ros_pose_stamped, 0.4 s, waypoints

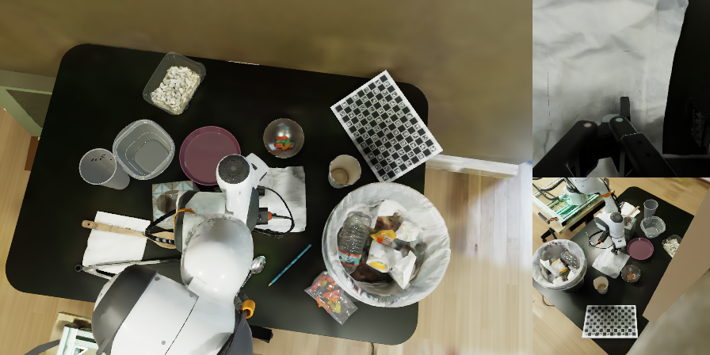R 520 -112 19, -1 2 -100, -22 97 2, 50. Camera 340 -230 1188, 21 5 -98, 20 -98 0
pose: {position: {x: 0.5203, y: -0.1124, z: 0.0190}, orientation: {x: 0.113, y: -0.994, z: -0.010, w: 0.003}}
gripper: {position: 0.0496}

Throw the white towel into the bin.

pose: {position: {x: 0.5213, y: -0.1142, z: 0.0136}, orientation: {x: 0.102, y: -0.995, z: 0.000, w: 0.001}}
gripper: {position: 0.0060}
